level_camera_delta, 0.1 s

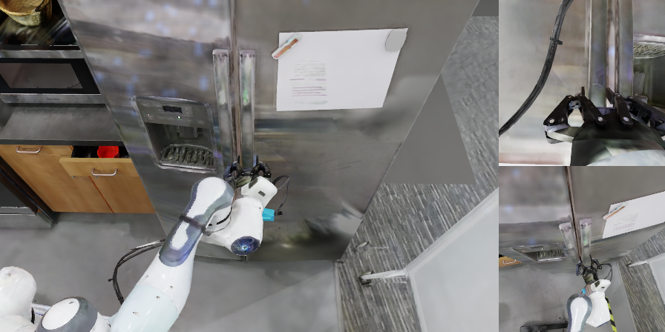R -5 1044 672, 1 34 94, -100 1 1, 53. Camera 1327, 0 85 53, 100 0 0

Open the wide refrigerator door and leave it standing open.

R507500503500503502460
